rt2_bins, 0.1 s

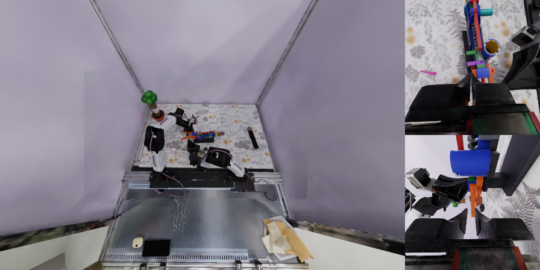R 269 104 97, 100 3 1, 1 2 -100, 22. L 366 79 103, -7 -81 -58, -100 4 6, 0. Camera -175 -4 972, 50 0 -87, 1 -100 0

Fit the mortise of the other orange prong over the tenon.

0 128 128 128 128 128 128 196 136 127 130 130 129 138 217
